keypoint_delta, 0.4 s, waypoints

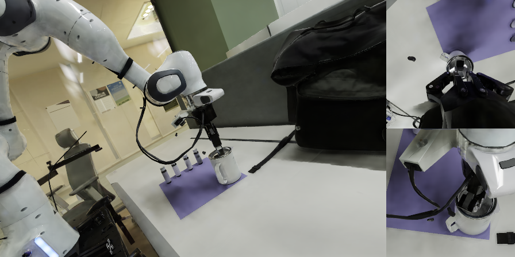R -2 242 643, 3 100 -1, -4 1 100, 23. Camera 352, -9 20 98, 92 39 0

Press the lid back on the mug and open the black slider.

R503520498492501523493500478
